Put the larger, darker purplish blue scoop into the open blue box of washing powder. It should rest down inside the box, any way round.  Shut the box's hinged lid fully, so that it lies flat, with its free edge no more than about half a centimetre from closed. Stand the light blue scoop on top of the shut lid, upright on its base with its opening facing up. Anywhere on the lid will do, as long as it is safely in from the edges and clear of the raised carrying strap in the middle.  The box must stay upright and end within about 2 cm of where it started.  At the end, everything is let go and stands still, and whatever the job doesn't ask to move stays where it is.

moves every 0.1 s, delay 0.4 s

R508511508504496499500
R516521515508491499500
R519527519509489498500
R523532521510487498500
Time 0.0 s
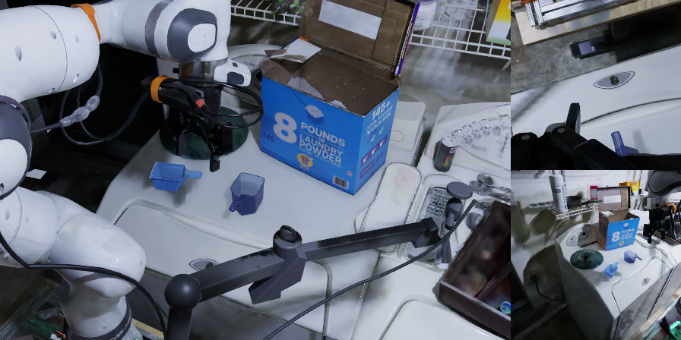C542 R472684458491596473424511564089e411600378

R525533522511486498500
R524531521511486498500
R522528519510487498500
R519524516508489498500
R517520514507490498500
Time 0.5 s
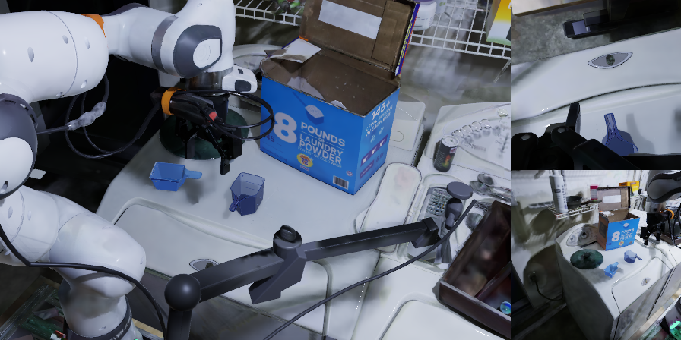C542 R476691464495598482418506557089e413600379

R514516512506492498500
R513513510505493498500
R510509508504494498500
R509508507504495498500
R508507506504495498500
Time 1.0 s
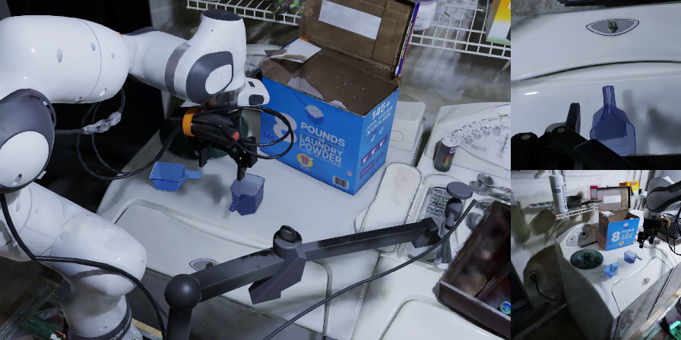C542 R483701470497600492412501547089e417598382

R508508506504495498500
R508508506503495498500
R508508506503496498500
R507506505502496499500
R505504503502497499500
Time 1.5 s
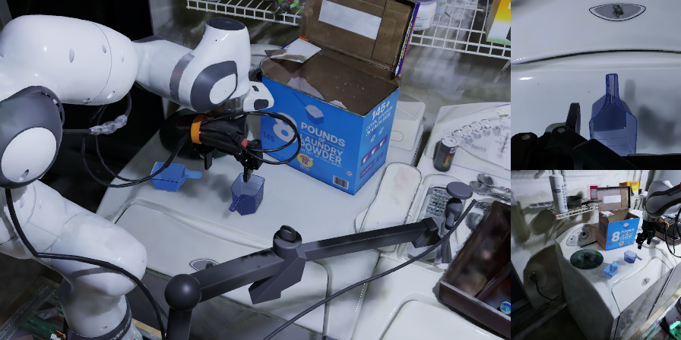C542 R485704473498600497409500542089e419597384

R504502502
R504501502
R503500502
R503500502
R503501501
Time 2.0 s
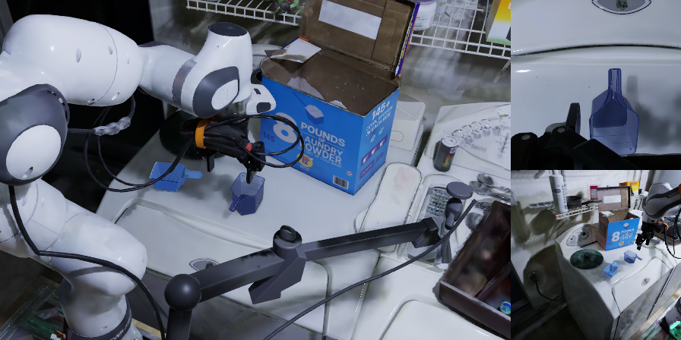C542 R487706474499600499408500539089e420597385

R502501500
hold
hold
hold
hold
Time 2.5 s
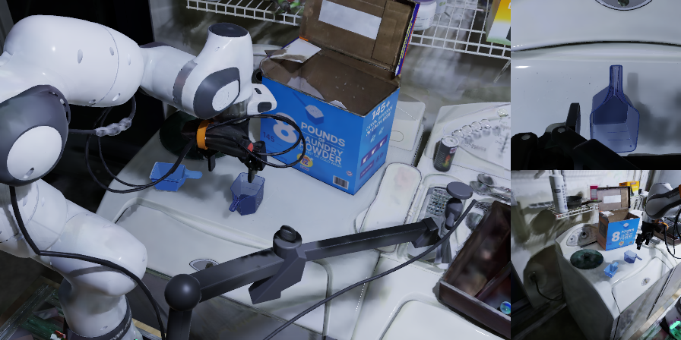C542 R487706475499600500408500538089e421597384

R500514499500500500460
R500529498500500500460
R500539497499500500461
R500541496499500500471
R501537497499500500481
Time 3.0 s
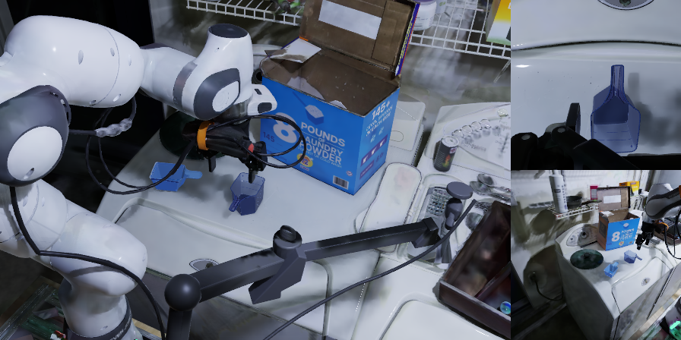C542 R488706475500600500407500538087e421597385

R502530498499501501491
R502524499
R502519499
R502514500
R501511500
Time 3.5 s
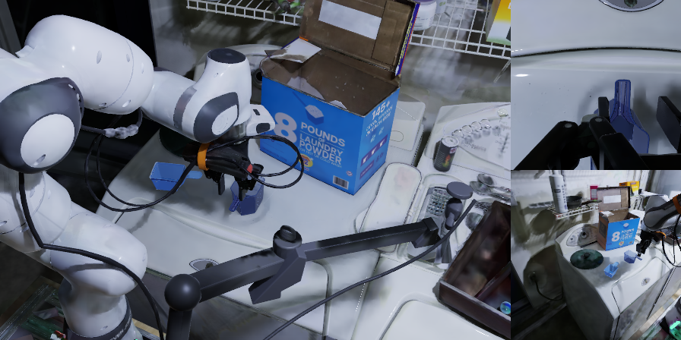C542 R487719474500600500407500538046e424596389

R501510500
R501510499
R501511499
R501511499
R501508499
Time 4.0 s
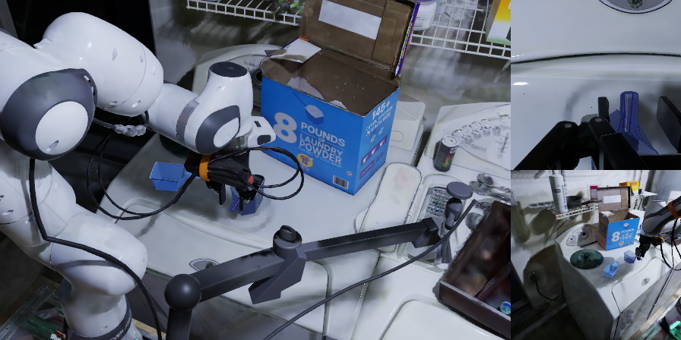C542 R488725473500600500408500538046e427595394

R501505500
R501503500
hold
hold
hold
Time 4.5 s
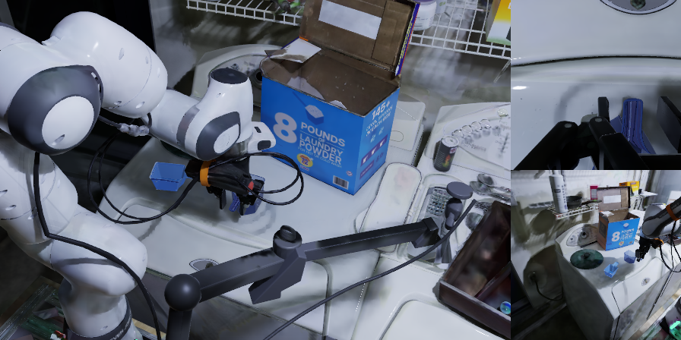C542 R488728473500600500407500538046e428595396

R500501500500500500460
R500501500500500500460
R500500500500500500460
R500500500500500500467
R500500500500500500477
R500500500500500500482
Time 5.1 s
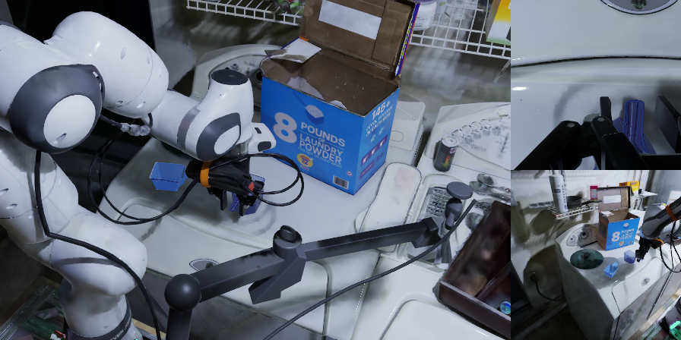C542 R488729473500600500408500538038e429595396

R500500500500500500482
R500500500500500500482
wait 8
R501479501500501500490
R501459502500502500490
R504437506501506501490
R506421508501511503490
R508413511502516504490
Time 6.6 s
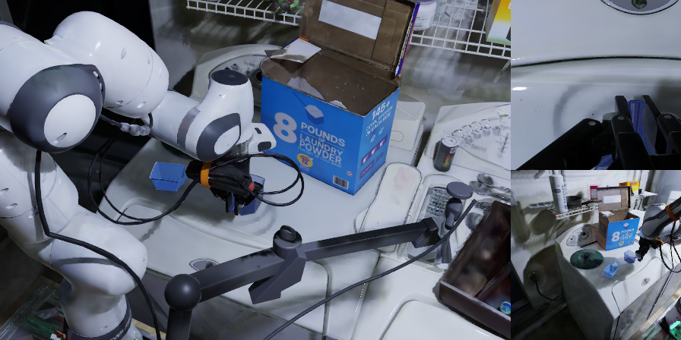C542 R488729473500600500407500538018e428595396

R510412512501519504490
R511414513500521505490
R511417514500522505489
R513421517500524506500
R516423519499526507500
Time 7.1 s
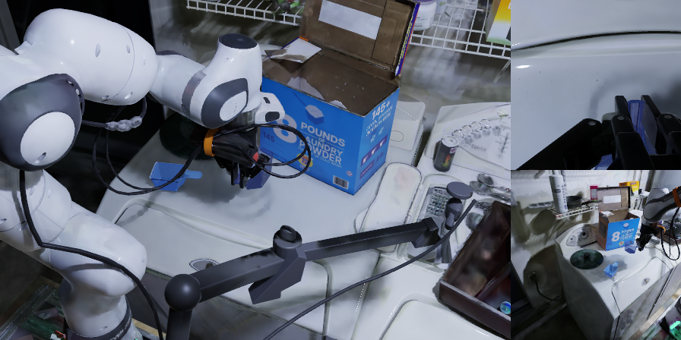C542 R492708477499600502411498546015e424596390

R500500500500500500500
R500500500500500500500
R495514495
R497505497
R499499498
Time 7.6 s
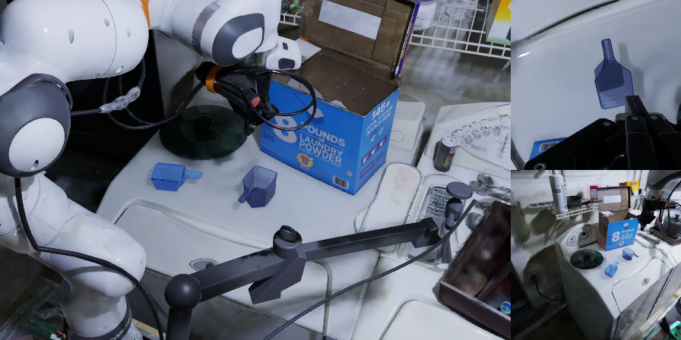C542 R497679483496600508425492565000e422596388

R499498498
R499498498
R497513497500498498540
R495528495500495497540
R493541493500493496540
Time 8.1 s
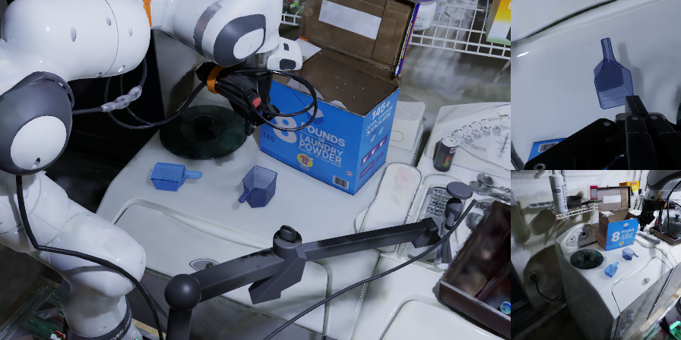C542 R497681483495600507424492565000e422596388

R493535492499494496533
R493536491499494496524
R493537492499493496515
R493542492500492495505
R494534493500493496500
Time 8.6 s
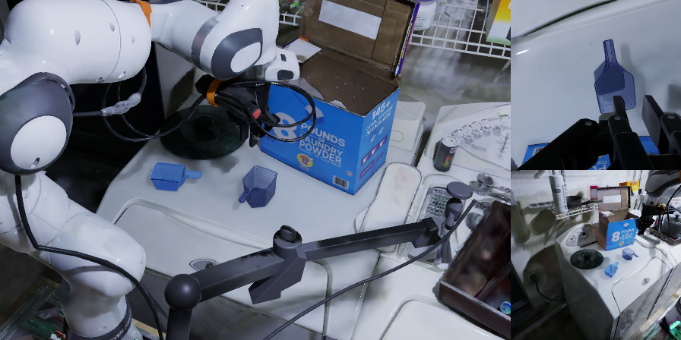C542 R496689483497600508421493562027e422596388

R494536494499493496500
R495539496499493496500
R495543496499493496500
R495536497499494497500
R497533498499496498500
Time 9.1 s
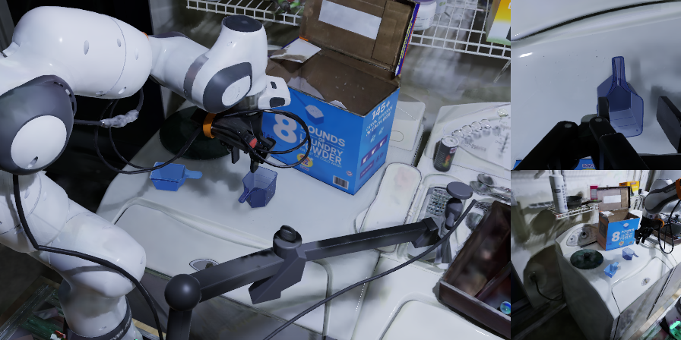C542 R494703480501600508417496555046e422596389

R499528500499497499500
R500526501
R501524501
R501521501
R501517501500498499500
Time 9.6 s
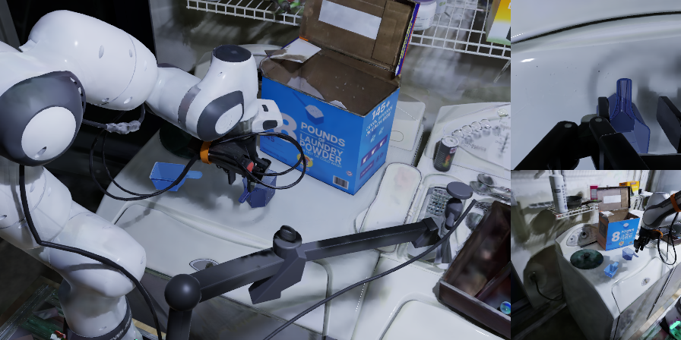C542 R492716479504600508413499550046e424595392

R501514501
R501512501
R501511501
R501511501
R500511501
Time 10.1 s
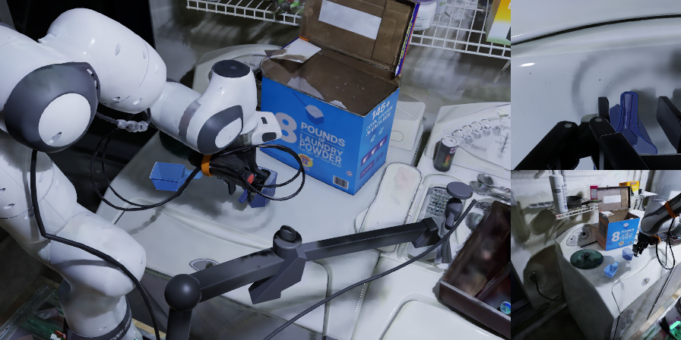C542 R493724479504600508413500549046e427595397

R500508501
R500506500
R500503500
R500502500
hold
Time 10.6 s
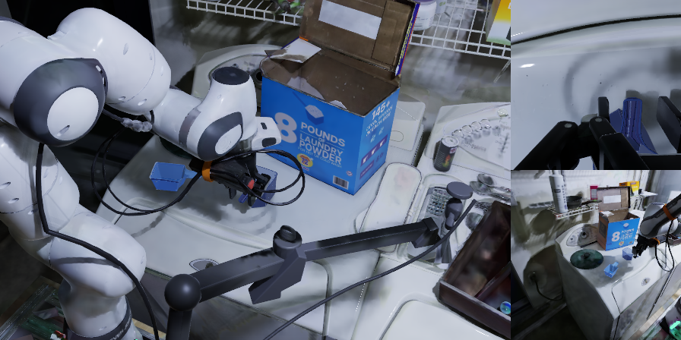C542 R493727480505600508412500548046e429595399

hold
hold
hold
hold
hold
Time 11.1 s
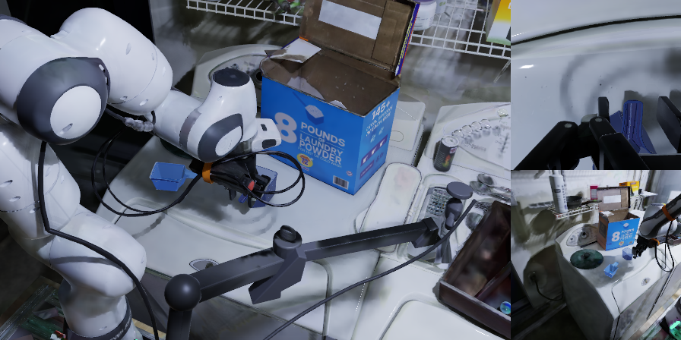C542 R493728480505600508412500548046e430595400

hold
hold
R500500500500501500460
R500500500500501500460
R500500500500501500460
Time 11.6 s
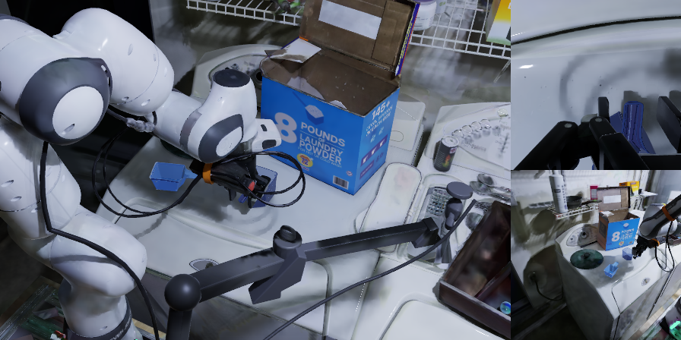C542 R493728480505600508412500547046e430595400

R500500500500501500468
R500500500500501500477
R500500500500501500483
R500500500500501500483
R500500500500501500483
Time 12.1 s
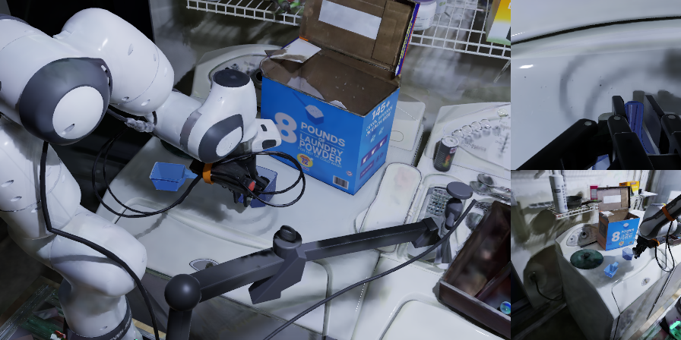C542 R493728480505600508412500547020e430595400

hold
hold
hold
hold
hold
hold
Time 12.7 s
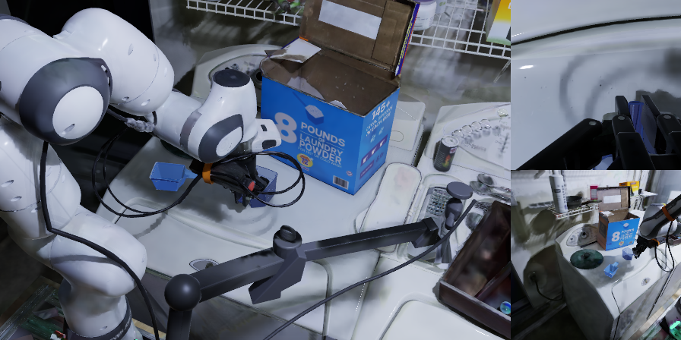C542 R493728480505600508412500548017e430595399

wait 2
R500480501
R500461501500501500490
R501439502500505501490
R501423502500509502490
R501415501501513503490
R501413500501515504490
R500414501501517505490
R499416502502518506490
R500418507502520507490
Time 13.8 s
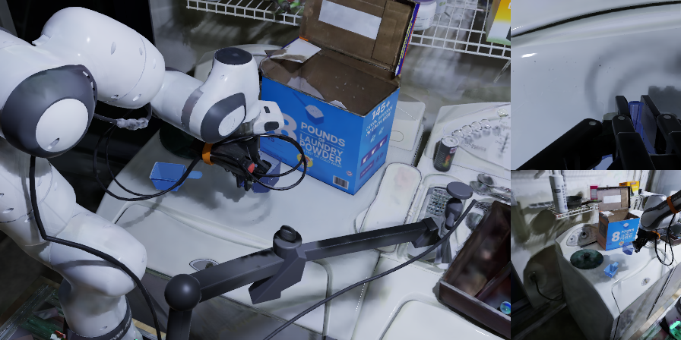C542 R494715482505600508415500553017e426595394

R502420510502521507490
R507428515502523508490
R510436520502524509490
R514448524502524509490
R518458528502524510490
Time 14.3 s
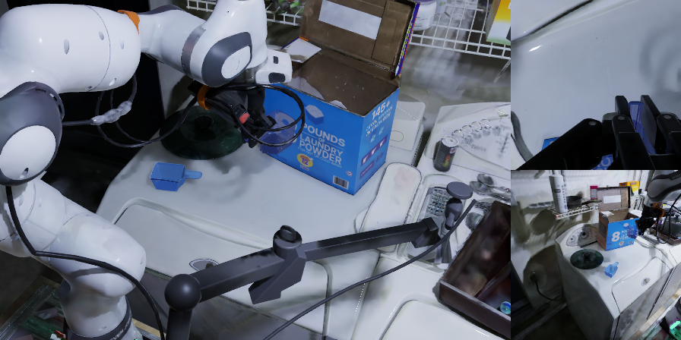C542 R497685483504599510430496571017e419597385

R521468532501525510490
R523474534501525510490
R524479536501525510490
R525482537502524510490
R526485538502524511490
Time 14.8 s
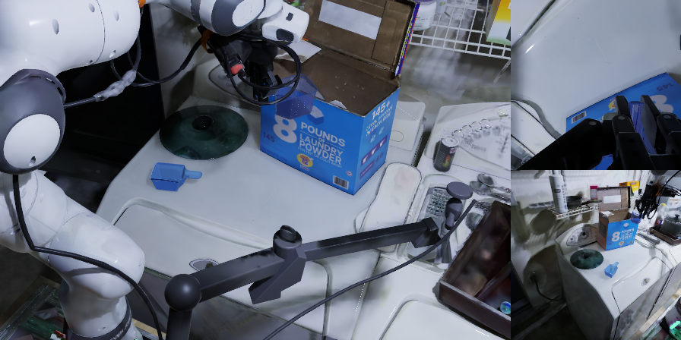C542 R504663490503599515456488589017e421596390

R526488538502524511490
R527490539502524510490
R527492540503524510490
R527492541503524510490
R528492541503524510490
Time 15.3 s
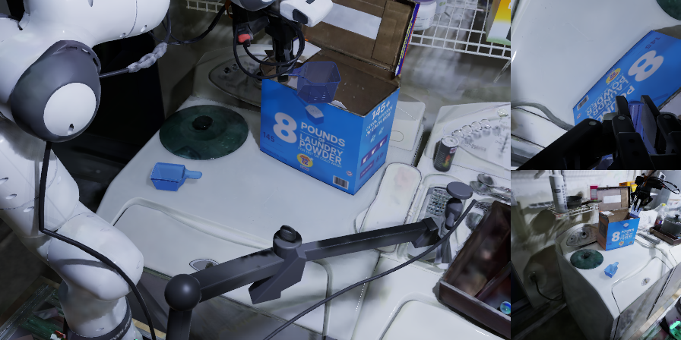C542 R515658501502598518490482598017e430595402

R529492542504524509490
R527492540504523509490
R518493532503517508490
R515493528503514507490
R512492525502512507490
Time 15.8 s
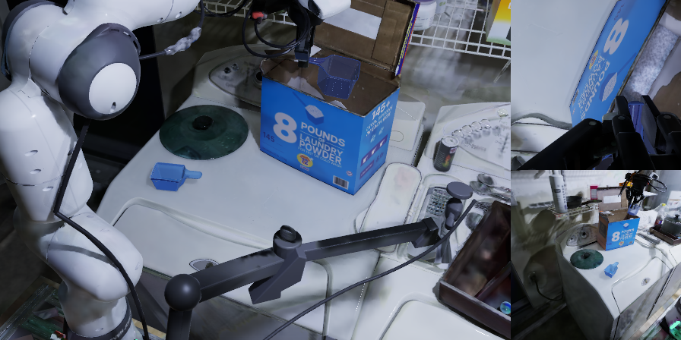C542 R526657514501598521524479595017e440596415

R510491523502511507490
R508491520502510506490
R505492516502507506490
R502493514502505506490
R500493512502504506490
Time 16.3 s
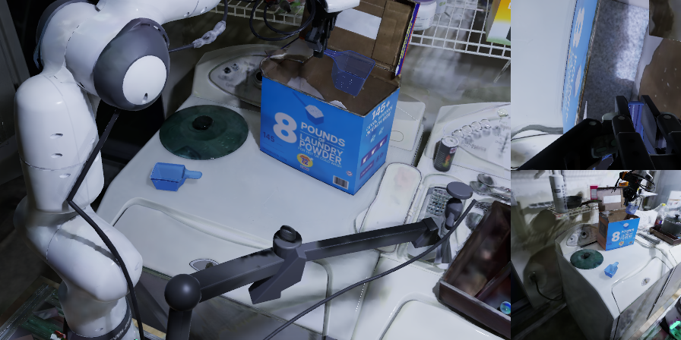C542 R535657524502597524546478586017e447600424

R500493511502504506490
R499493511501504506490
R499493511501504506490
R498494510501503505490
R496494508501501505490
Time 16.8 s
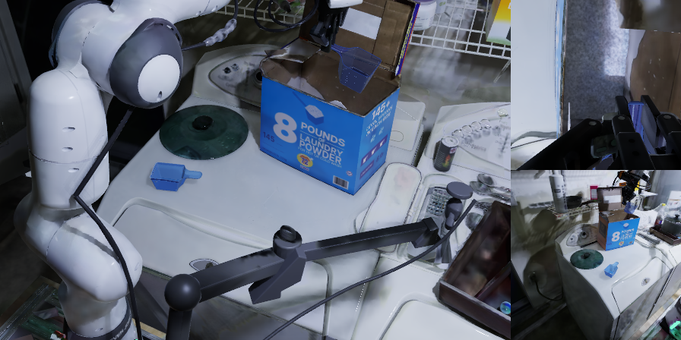C542 R540657529503597525555477580017e451602428

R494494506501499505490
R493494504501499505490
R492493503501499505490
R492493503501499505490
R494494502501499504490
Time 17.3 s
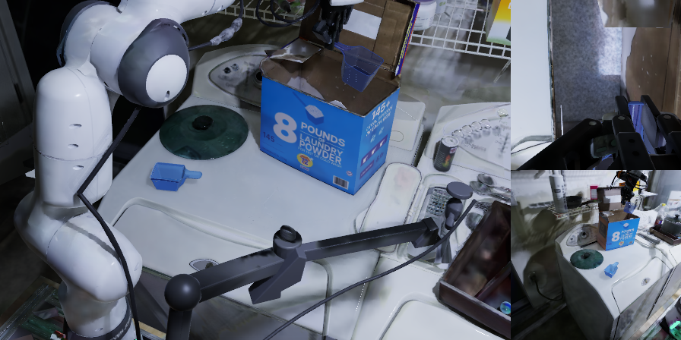C542 R542657531504597526560477577017e453603430

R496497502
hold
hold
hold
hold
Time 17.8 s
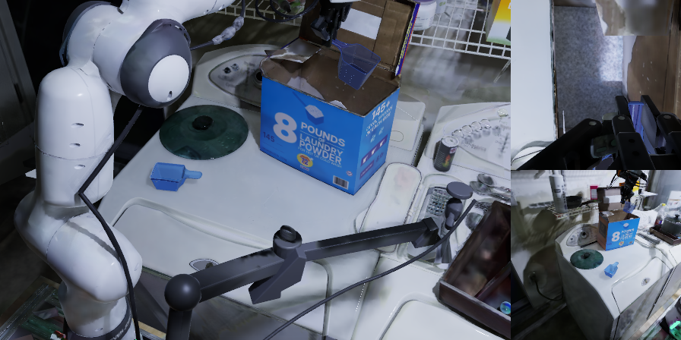C542 R540655532500596526561479577017e453604431

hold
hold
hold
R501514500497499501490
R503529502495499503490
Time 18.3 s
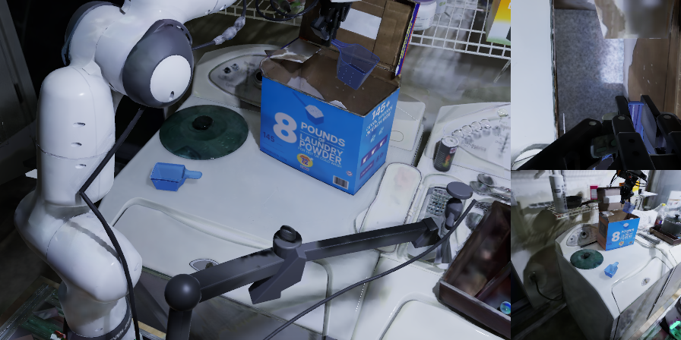C542 R540655532499596526561480577017e454604431

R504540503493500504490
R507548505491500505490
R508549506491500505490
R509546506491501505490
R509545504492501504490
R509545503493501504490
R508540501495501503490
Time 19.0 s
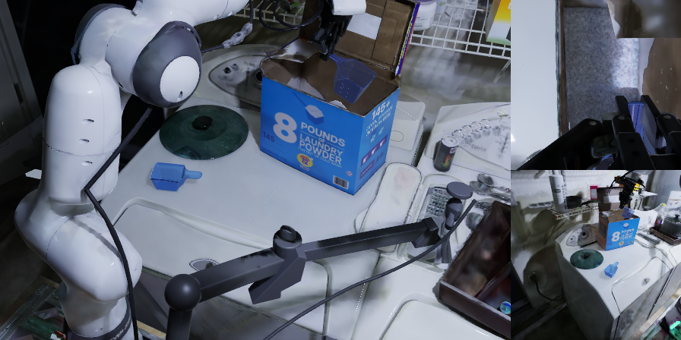C542 R539667532493598520561488578017e457607435

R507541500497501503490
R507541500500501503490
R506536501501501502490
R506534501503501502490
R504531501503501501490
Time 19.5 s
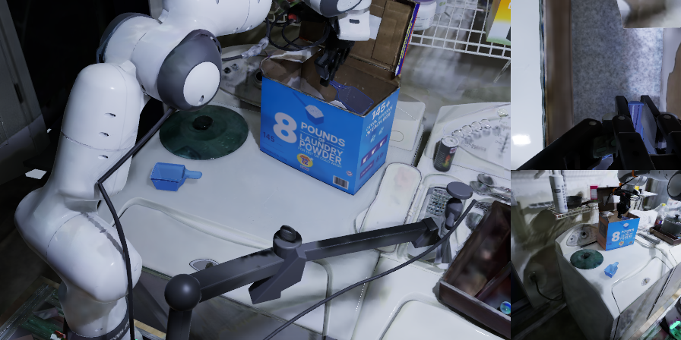C542 R541685534486598512562499579017e463614442

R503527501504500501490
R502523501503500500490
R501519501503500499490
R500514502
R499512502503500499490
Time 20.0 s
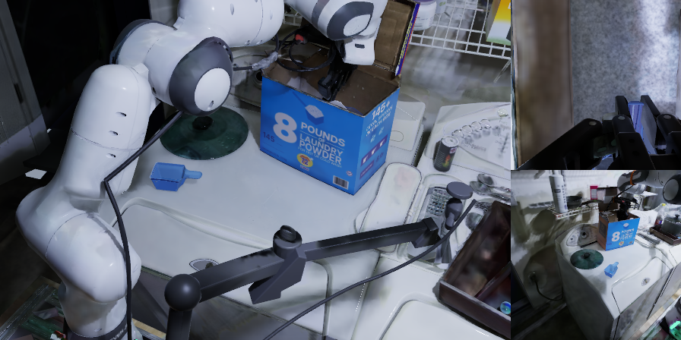C542 R543698533481598512562502578017e467618444

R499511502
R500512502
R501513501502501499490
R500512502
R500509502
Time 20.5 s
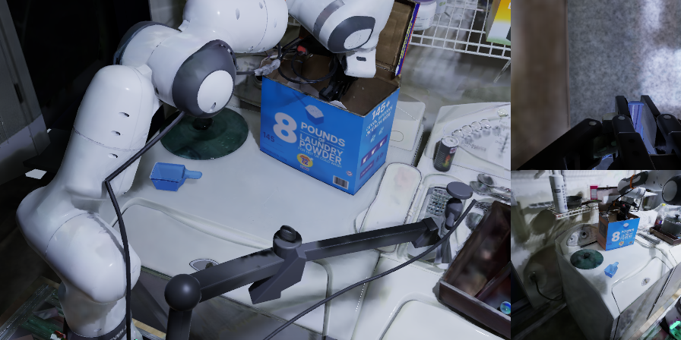C542 R543703533480597513562502579017e468619445

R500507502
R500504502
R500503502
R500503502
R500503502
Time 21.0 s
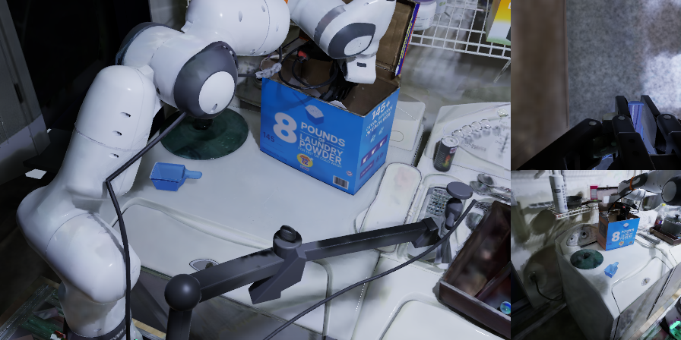C542 R544706533479597514562502578017e469619445

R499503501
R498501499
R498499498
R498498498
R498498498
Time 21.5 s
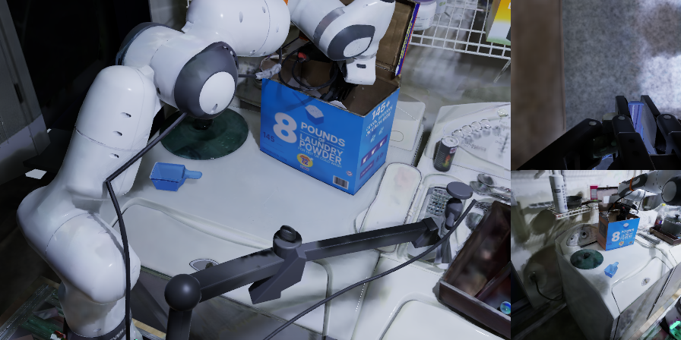C542 R544707533480597515562501578017e469619445

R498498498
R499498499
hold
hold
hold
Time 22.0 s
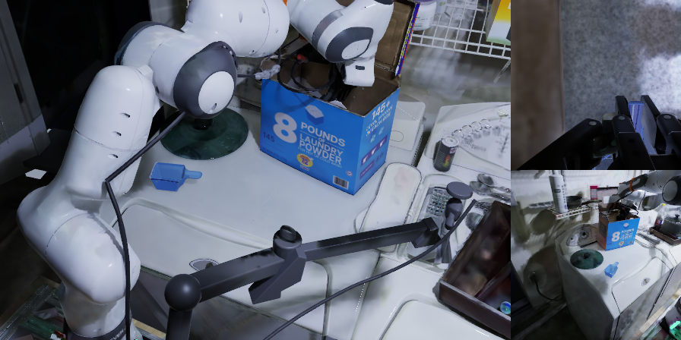C542 R544708533480597516563500578017e468619444

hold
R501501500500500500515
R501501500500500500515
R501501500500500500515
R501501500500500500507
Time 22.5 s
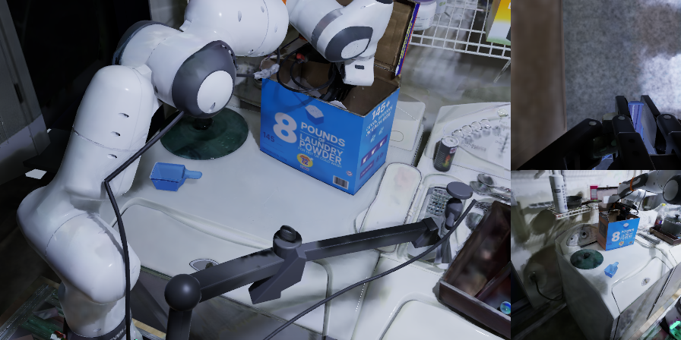C542 R543707533480597516563500578017e468618444

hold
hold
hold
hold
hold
